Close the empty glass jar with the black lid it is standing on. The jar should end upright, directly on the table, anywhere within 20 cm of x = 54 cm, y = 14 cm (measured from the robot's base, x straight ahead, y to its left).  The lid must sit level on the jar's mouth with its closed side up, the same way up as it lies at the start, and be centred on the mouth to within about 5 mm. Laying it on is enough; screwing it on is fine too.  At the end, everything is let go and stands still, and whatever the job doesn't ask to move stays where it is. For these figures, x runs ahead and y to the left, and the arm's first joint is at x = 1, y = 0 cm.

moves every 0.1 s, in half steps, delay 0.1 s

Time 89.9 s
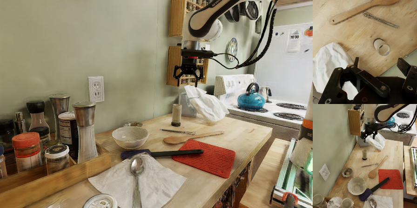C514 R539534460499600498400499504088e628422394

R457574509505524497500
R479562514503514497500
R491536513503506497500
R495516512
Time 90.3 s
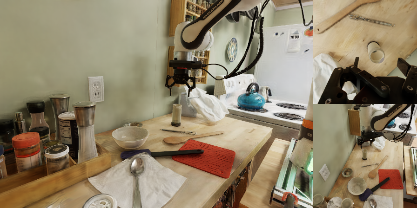C514 R534545460499600498401500513088e621424399

R497502511
R497496511
R498496509
R498498509
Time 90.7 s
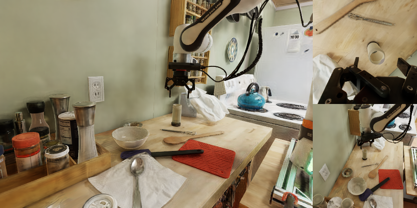C514 R534546460500600498401500513088e620425399

R500498506
R499500504
hold
hold
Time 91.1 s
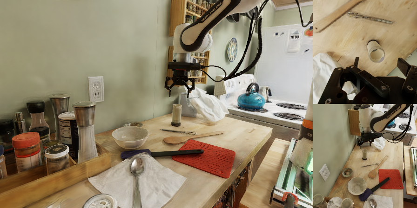C514 R534545461500600500401500514088e620425400

hold
R497516503
R495532505
R494556508
R494578508
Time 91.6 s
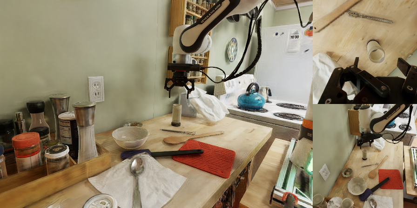C514 R533548462500600500401500514088e619426401

R498582507
R501580504
R502560501
R504544501
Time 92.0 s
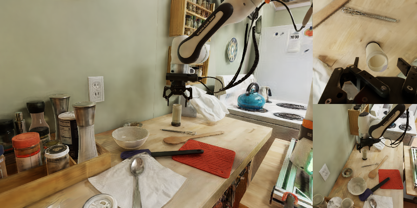C514 R532560462500600499401500514088e613429405

R506522500
R506508500
R506500500
R508496500
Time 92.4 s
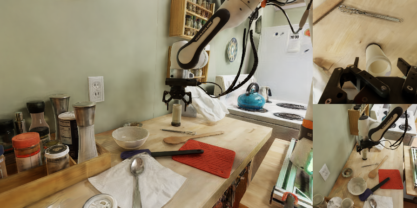C514 R532564462500600499401500514088e611431407

R508496500
R508496500
R508498500
R508498498
R507496496
R505496497
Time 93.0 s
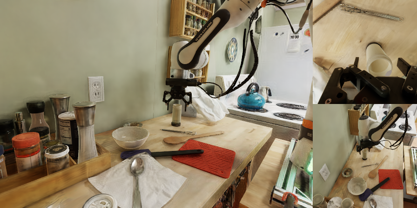C514 R533564463500600500401500514088e612430407

R503494497
R501496498
hold
hold
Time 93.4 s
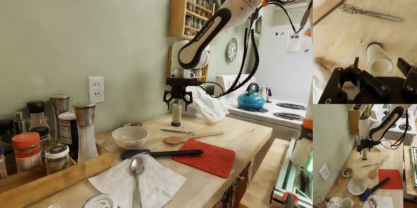C514 R533563462500600500401500514088e612430406

hold
hold
hold
R499500502500500500460
R499500502500500500460
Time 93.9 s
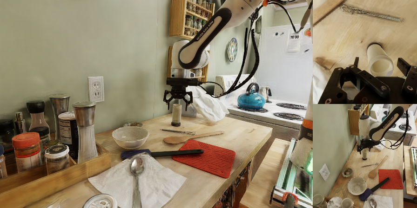C514 R533563462500600500401500514085e612430406

R498500500500500500460
R498500500500500500460
R498500500500500500460
R498500500500500500460
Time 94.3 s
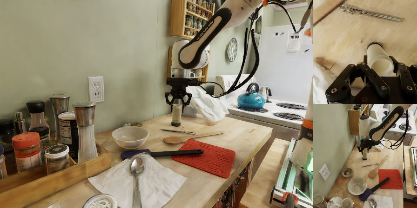C514 R533563462500600500401500514048e612430406

R498500500500500500460
R498500500500500500460
R498484500500500500460
R498466500
